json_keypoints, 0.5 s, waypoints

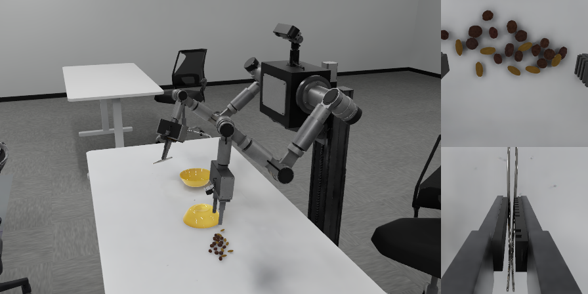R 518 -288 90, 38 20 -90, 48 -88 1, 5. L 489 399 123, 11 1 -99, -11 -99 -2, 80. Camera 940 1680 869, -32 -88 -34, -94 34 0
{"right": {"points": [472.9, -312.1, 198.1, 512.2, -277.0, 89.6, 524.2, -298.9, 89.7]}, "left": {"points": [475.8, 397.8, 241.8, 483.5, 349.0, 121.6, 494.3, 448.2, 123.4]}}

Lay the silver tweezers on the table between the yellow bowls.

{"right": {"points": [477.1, -154.5, 189.2, 509.8, -114.9, 80.3, 519.0, -132.6, 78.5]}, "left": {"points": [475.8, 397.8, 241.8, 483.5, 348.7, 121.6, 494.4, 448.6, 123.5]}}
